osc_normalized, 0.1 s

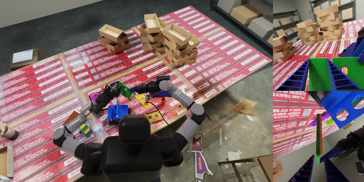R 482 -8 210, 18 87 -46, -75 42 50, 25. L 531 71 235, 78 -63 -3, -62 -74 -26, 43. Camera -200 -37 1220, 55 -1 -83, -6 -100 -3

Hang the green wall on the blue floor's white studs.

[0.005, 0.014, -0.003, 0.000, 0.000, 0.000, 0.54, 0.000, 0.000, 0.000, 0.000, 0.000, 0.000, 1.00]
